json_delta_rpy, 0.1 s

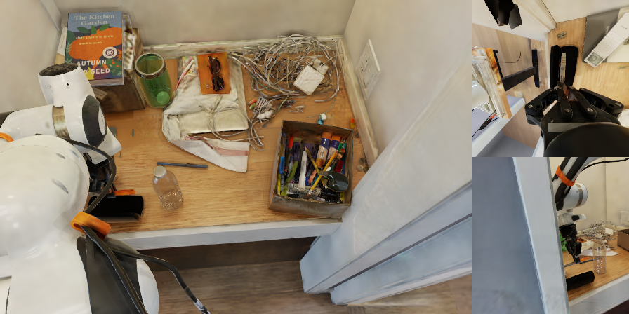R 559 209 118, -33 -3 -94, 94 3 -33, 10. Camera 235 -110 943, 46 1 -89, 1 -100 0

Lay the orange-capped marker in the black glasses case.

{"arm": {"position": {"x": -1.0, "y": 0.2, "z": -7.2}, "rotation": {"roll": 0.0, "pitch": 0.2, "yaw": -0.1}, "grip": 0.00}}
